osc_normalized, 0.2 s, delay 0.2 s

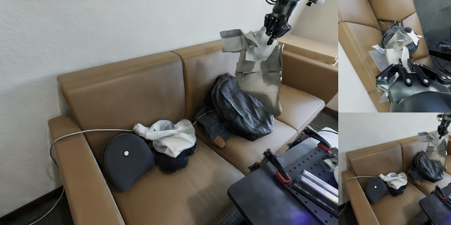R 541 -172 551, 14 -17 -98, -95 24 -18, 25. Camera 99 570 754, 64 -38 -66, -47 -88 5

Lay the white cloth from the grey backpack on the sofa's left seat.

[-0.057, 0.109, -0.024, -0.052, 0.010, 0.047, 1.00]
